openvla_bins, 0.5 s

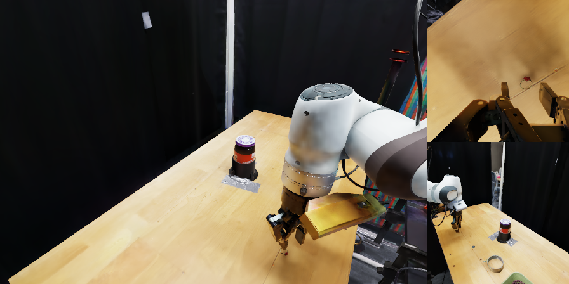R 177 224 494, 1 87 48, -95 16 -27, 41. Camera 484, -1 -87 -50

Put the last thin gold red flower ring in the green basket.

128 137 133 128 128 128 120
